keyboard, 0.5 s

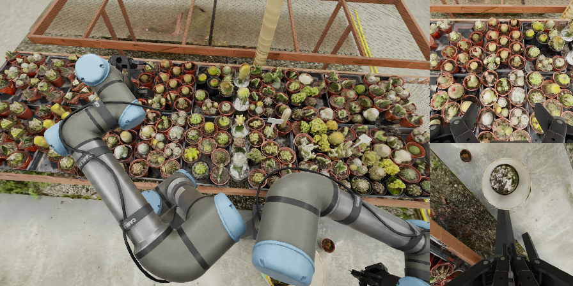R 530 870 -82, -25 95 21, -64 0 -77, 5. L -286 634 532, 3 87 49, 100 0 -6, 88. Camera 1767, 2 89 46, 100 -2 0

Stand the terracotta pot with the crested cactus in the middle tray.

R> z38
